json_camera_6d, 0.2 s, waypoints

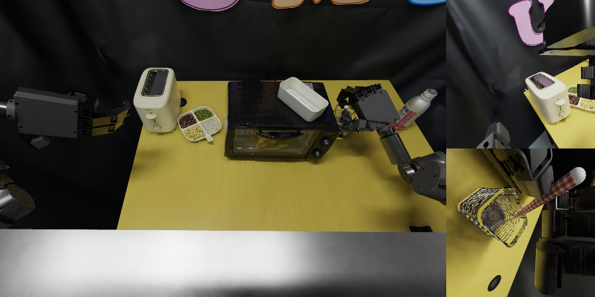R 435 -145 772, -24 -4 97, -12 99 1, 0, tips -60 -84 119, -60 -96 120, -31 -89 86, -6 -90 64. L -375 -115 573, -31 -48 82, 94 -24 22, 128, tips -62 48 147, -95 192 126, -74 219 119, -11 105 32. Base. Camera 730, 0 -53 -85
{"right": {"position": [0.435, -0.145, 0.772], "rotation": [0.963, 0.117, 0.243, -0.123, 0.992, 0.007], "gripper": 0.000, "thumb": [-0.060, -0.084, 0.119], "index": [-0.060, -0.096, 0.120], "middle": [-0.031, -0.089, 0.086], "ring": [-0.006, -0.090, 0.064]}, "left": {"position": [-0.375, -0.115, 0.573], "rotation": [-0.091, -0.845, -0.528, 0.945, -0.241, 0.222], "gripper": 0.128, "thumb": [-0.062, 0.048, 0.147], "index": [-0.095, 0.192, 0.126], "middle": [-0.074, 0.219, 0.119], "ring": [-0.011, 0.105, 0.032]}, "base": [0.000, 0.000, 0.000]}

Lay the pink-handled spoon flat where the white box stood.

{"right": {"position": [0.443, -0.151, 0.771], "rotation": [0.955, 0.150, 0.254, -0.143, 0.989, -0.047], "gripper": 0.000, "thumb": [-0.060, -0.084, 0.119], "index": [-0.060, -0.096, 0.120], "middle": [-0.031, -0.089, 0.086], "ring": [-0.006, -0.090, 0.064]}, "left": {"position": [-0.376, -0.117, 0.570], "rotation": [-0.092, -0.846, -0.526, 0.944, -0.242, 0.224], "gripper": 0.128, "thumb": [-0.061, 0.048, 0.146], "index": [-0.095, 0.192, 0.126], "middle": [-0.074, 0.219, 0.119], "ring": [-0.011, 0.105, 0.032]}, "base": [0.000, 0.000, 0.002]}
